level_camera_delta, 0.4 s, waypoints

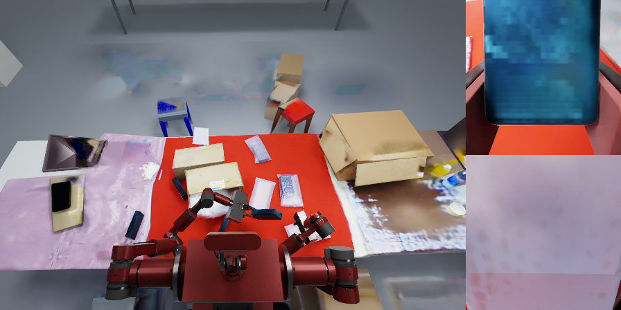R 376 1298 329, -1 100 0, 28 0 -96, 92. L 117 1199 404, 87 44 -23, -27 2 -96, 34. Camera 1381, 0 83 55, 100 0 0

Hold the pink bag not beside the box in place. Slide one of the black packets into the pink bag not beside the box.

R500500500500498500478 L563513478442471486476
